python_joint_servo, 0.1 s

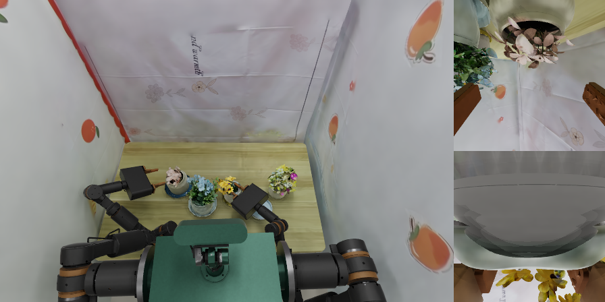R joints 83 -118 65 110 14 -45 -41, 412 -64 100, 73 66 -19, -67 74 -1, 34. L joints -116 -118 65 -133 -35 126 -127, 446 266 169, 45 -78 -43, 87 50 0, 72. Camera -141 -43 1209, 57 0 -83, -3 -100 -2
right.servo_j([1.452, -2.061, 1.133, 1.922, 0.236, -0.787, -0.722])
right.gripper.move(0.034)
left.servo_j([-2.017, -2.063, 1.132, -2.313, -0.618, 2.192, -2.225])
left.gripper.move(0.072)

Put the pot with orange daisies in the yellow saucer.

right.servo_j([1.451, -2.053, 1.133, 1.912, 0.243, -0.776, -0.729])
right.gripper.move(0.029)
